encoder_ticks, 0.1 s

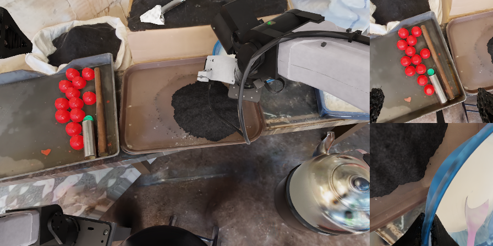R joints 39 115 95 -49 18 -49, 394 -60 106, 44 -4 -90, 89 -9 44, 9. L joints 13 77 99 -83 6 11, 276 361 316, 49 2 -87, 1 -100 -2, 94. Camera 54 2 551, 43 14 -89, 15 -99 -8
2491,3360,3127,1488,2248,1491,9,2199,2920,3180,1099,2113,2179,94

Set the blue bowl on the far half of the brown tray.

2520,3426,3236,1421,2265,1517,0,2199,2920,3180,1099,2113,2179,94
